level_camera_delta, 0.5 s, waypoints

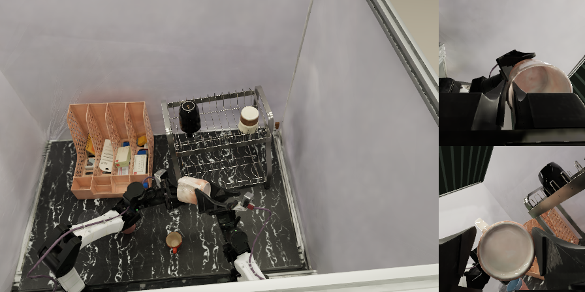R -44 1044 562, -30 -61 73, 37 63 68, 89. L -105 1120 569, 96 0 29, -9 -95 28, 7. Camera 1419, 0 82 57, 100 0 0

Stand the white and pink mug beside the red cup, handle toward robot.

R529486552477523475500 L452570517533508532493
